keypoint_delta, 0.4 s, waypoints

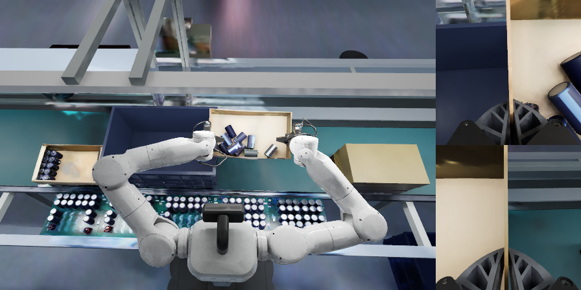R 317 901 628, 6 67 74, 100 -1 -7, 3. L -54 905 642, 4 73 68, 100 1 -7, 3. Camera 1369, -1 84 55, 100 2 0

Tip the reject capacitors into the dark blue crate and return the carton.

R479497510496496502487496504 L481496493489497505498497503
